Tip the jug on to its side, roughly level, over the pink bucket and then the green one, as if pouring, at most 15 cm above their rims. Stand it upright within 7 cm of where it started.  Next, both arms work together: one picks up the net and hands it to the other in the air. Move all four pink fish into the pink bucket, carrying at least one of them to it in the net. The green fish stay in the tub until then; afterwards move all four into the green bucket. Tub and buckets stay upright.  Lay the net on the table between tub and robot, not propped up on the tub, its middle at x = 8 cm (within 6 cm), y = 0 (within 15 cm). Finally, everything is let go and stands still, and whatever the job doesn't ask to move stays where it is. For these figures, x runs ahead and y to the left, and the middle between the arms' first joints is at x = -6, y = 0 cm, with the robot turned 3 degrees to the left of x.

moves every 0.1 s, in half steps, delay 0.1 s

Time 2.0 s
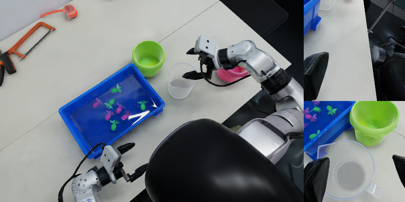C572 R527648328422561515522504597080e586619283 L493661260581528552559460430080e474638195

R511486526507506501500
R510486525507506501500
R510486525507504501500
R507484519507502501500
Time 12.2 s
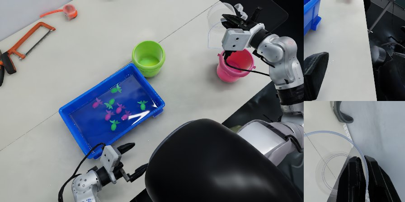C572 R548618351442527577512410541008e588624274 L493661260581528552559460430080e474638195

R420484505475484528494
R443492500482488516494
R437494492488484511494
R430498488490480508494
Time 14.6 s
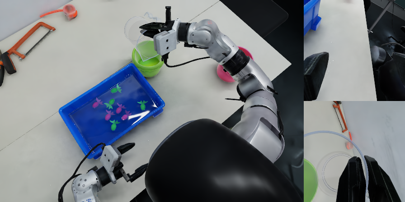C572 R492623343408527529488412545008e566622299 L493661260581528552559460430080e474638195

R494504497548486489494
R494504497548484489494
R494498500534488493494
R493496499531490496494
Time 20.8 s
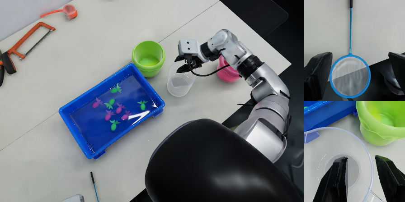C572 R521660332432573494492500600036e574621295 L460668222502592538593484533071e479615172

R501504499
R500484500
R500468500
R500454500
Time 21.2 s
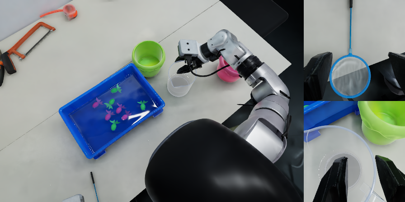C572 R521660332433574493491501600036e574621295 L460668222502592538593484533071e479614172

R497450500
R499458499
R499464499 Le494486497
R497468500 Le494484497
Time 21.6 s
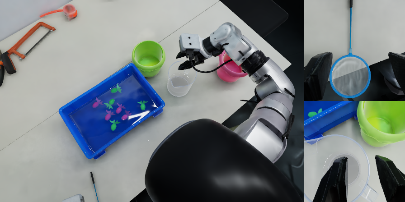C572 R522653332433574494491501600036e575618295 L460668221502592538593484533071e479614172

R497472500
R497476500
R497476500
R496474502
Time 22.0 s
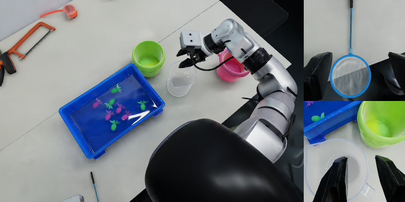C572 R522650332433574493491501600036e576616296 L460668222502592538593484533071e478613172

R497478503
R499484501
R499490501
R499492501
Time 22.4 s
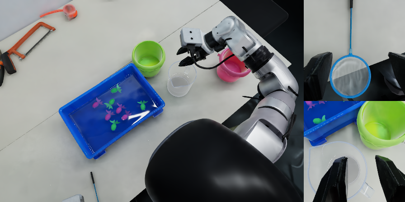C572 R521647332433574493491501600036e576615296 L460668222502592538593484533071e478612172

R499494501
R499494501
R499494501
R499496501
hold
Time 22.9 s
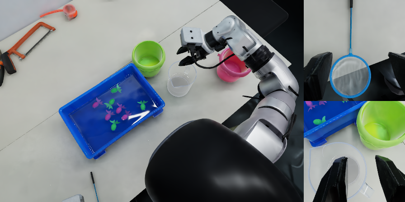C572 R521647332433574493491501600036e576615296 L460668222502592538593484533071e478612172

hold
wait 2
L500506500500500500494
L499512501500500500494
L496516502500500500489
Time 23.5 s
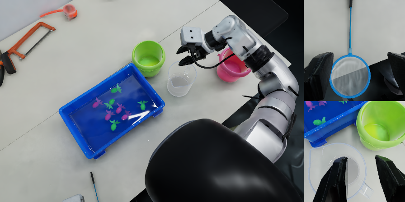C572 R521647332433574493491501600036e576615296 L461669222503592538593483533067e478613172

L493516499499500501489
L494514500499500501489
L494514500499502501489
L494516500499502501489
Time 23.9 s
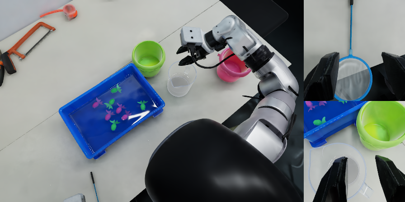C572 R521647332433574493491501600036e576615296 L460671222504592538593483533052e478613173

L494514500500502503489
L494514500500500503489
L496516502501500501489
L496514502500500500489
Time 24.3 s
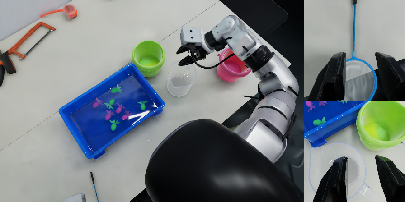C572 R521647332433574493491501600036e576615296 L460674222503593538593484533036e477614173

L496514502500502500489
L496514502500502500489
L496514502500502503491
L496514502500502503495
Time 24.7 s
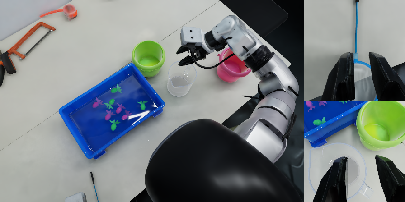C572 R521647332433574493491501600036e576615296 L459677222503593538593483532020e477615174

L496516502
L496514502
L499514501
L499514501
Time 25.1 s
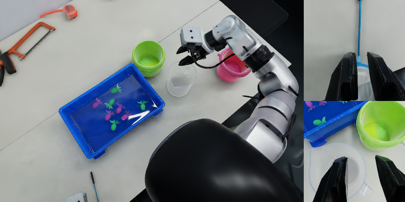C572 R521647332433574493491501600036e576615296 L459679222503593537593484532017e476616174

L499510501
L500512503
L500514503
L500510503
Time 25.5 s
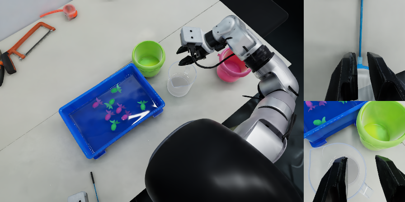C572 R521647332433574493491501600036e576615296 L459681222503593537593484532017e476617174

L499512501
L499514501
L500500500
L500500500500500500500
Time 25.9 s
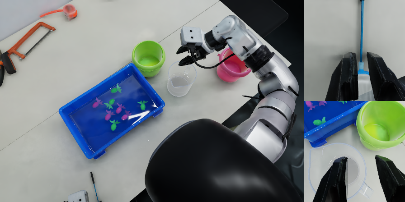C572 R521647332433574493491501600036e576615296 L458682223503592539594484531017e476618175

hold
hold
L500506500
L500510500
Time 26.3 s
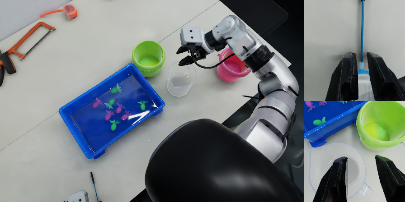C572 R521647332433574493491501600036e576615296 L458682223503592539594484531017e476618175

L501508499500500500494
L504508496499500499494
L507506495499500499493
L508508494497500497494
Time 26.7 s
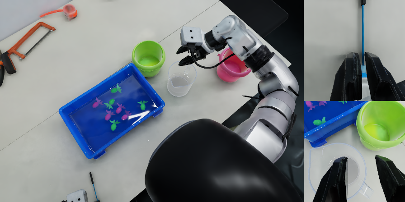C572 R521647332433574493491501600036e576615296 L457682224501592540594485531009e476618175

L510506495497500497495
L511506497
L510506495
L510506495
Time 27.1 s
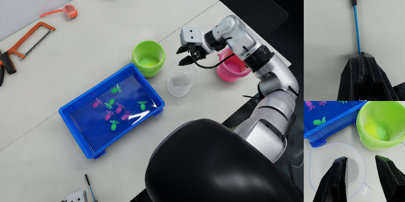C572 R521647332433574493491501600036e576615296 L456683224500592540594486531003e476618175

L511506494
L510496495498500496504
L510486495
L508462497
L502438504
L498416509
